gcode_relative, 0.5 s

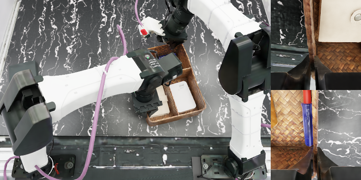R 414 -120 74, -10 31 -95, 97 24 -2, 4. L 161 -28 74, 0 -1 -100, 25 -97 1, 5. Camera -4 -1 700, 36 1 -93, 0 -100 -1

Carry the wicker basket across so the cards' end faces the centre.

T1 G91 G1 X0.2 Y0.0 Z8.5 A-0.1 B-0.1 C0.1 S0.0
T2 G91 G1 X0.4 Y-0.1 Z8.8 A0.0 B0.0 C0.0 S0.0
